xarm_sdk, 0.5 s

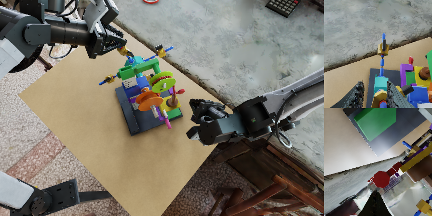R 136 -149 99, 80 29 -52, 11 79 60, 0. L 302 13 282, 7 -81 -58, -99 -12 4, 26. Camera -83 15 709, 36 -10 -93, -32 -95 -2
right.set_servo_cartesian([136.1, -149.1, 98.8, 131.0, 36.8, 137.5])
right.set_gripper_position(0)
left.set_servo_cartesian([302.2, 13.0, 282.1, 175.8, -54.1, -80.0])
left.set_gripper_position(231)

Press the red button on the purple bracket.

right.set_servo_cartesian([136.1, -149.1, 98.8, 131.1, 36.7, 137.6])
left.set_servo_cartesian([286.8, 37.1, 311.7, 172.9, -53.8, -80.3])
